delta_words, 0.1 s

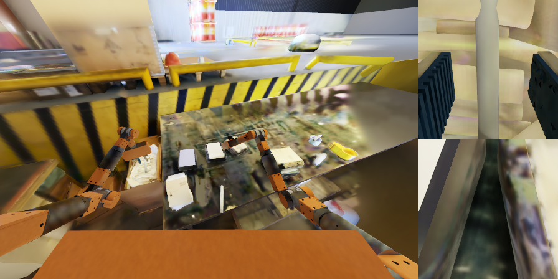R 129 611 610, -27 79 55, 90 0 43, 88. L -485 668 523, -4 100 8, 91 0 43, 36. Base. Camera 703, -1 67 74, 100 2 0

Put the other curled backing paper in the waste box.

R right 0 tipaway 0 close 1 L right 30 up 9 near 7 tipnear 1 cw 1 tipright 1 open 1 B500500500
